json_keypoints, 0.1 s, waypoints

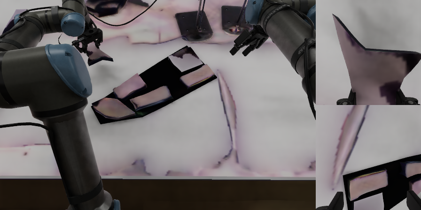R 627 -304 202, -16 48 -86, -42 76 50, 87. L 755 319 90, 0 0 -100, -62 78 0, 52. Camera 1 -1 862, 51 1 -86, 1 -100 -1
{"right": {"points": [645.9, -361.9, 305.4, 649.4, -344.6, 175.2, 604.7, -263.3, 228.9]}, "left": {"points": [755.1, 319.8, 210.3, 732.3, 347.5, 90.2, 777.2, 291.4, 90.3]}}

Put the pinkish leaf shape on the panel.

{"right": {"points": [646.0, -361.5, 304.8, 649.3, -344.2, 174.5, 604.6, -263.0, 228.3]}, "left": {"points": [736.2, 163.4, 200.6, 731.5, 178.8, 80.6, 740.1, 147.5, 80.6]}}
